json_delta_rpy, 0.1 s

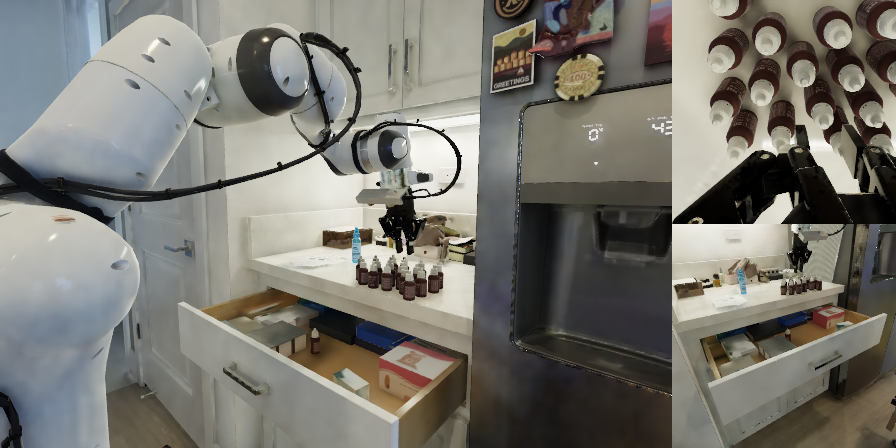R 746 -206 100, 16 -10 -98, 41 91 -3, 29. Camera -183 -369 278, 93 36 -12, 36 -93 0

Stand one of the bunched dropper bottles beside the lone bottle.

{}
